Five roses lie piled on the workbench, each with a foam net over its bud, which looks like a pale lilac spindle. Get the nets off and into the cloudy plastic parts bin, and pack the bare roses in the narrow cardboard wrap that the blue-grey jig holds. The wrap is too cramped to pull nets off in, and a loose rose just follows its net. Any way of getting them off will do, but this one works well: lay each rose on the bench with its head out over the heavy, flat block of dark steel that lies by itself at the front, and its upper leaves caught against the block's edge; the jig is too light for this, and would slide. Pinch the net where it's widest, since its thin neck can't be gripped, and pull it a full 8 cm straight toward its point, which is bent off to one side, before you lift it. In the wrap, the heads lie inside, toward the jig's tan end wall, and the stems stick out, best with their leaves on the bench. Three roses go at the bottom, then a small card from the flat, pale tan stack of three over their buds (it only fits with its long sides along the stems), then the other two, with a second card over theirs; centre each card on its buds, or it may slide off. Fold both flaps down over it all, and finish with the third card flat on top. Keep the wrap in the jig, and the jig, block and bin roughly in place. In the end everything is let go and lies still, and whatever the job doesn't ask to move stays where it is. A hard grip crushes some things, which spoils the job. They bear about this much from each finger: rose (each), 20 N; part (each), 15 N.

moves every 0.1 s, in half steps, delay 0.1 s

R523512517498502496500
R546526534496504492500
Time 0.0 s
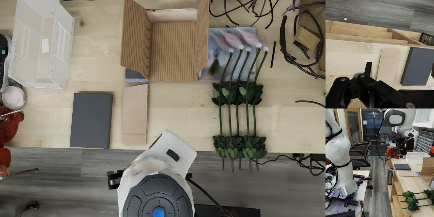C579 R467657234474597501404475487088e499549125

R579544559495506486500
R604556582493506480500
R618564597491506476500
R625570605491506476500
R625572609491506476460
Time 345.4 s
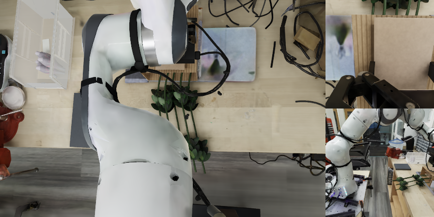C579 R479686316500600499400500504079e488587201

R501512522
R501512520
R501514518
R501514516
R501510512
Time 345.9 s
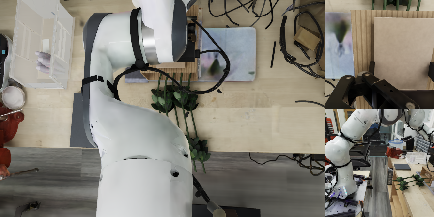C579 R479687318500600500400500504079e488588202

R498506506
hold
R498496498
R498494496
R500496496
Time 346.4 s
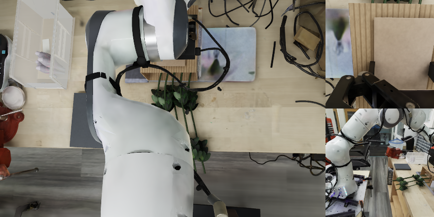C579 R479688320499600500400500504079e488591204

R502498496
R502498496
R502498496
R500498496
R500498496
R500498496
R500498496
R500498496
R500498496
R500498496
R502498496
R502498496
R502500496500502498509
R502500496500500498509
R500500498500500498508
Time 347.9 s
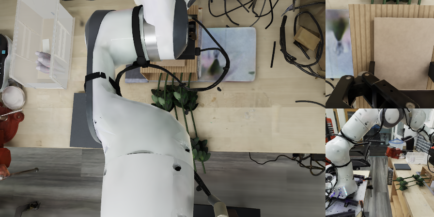C579 R479688319499600500400499504088e488590203

hold
hold
hold
hold
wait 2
R504500502
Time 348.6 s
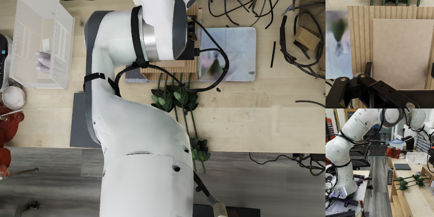C579 R479688319499600499400499504088e488590203

R504464500
R504428498
R507396474
R508378452
R511380419
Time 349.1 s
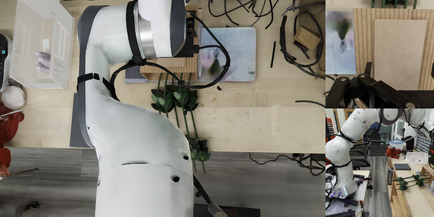C579 R479679318500600500400500504088e488586200

R513392391
R512430407
R509464434
R506492462
R505508484
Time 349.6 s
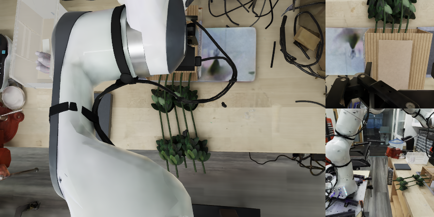C579 R480662306500600500400500504088e489571188

R506512496
R504508504
R502502508
R500498508
R500498508
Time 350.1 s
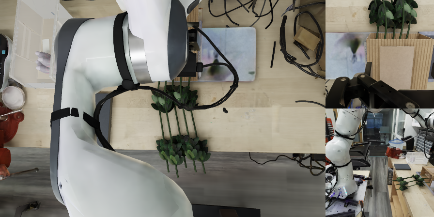C579 R481663304500600499400500504088e489570187

R500498504
hold
hold
hold
hold
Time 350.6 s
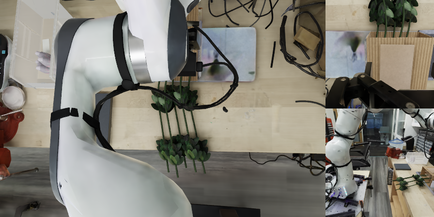C579 R481663304500600500400500504088e489570187

hold
hold
hold
hold
hold
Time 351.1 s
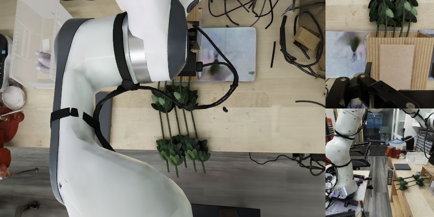C579 R481663304500600500400500504088e489570187

hold
hold
hold
hold
hold
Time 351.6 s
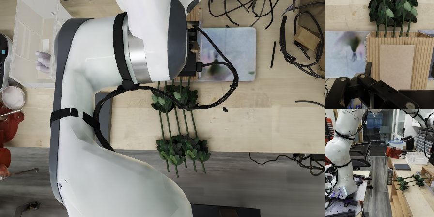C579 R481663304500600500400500504088e489570187

done
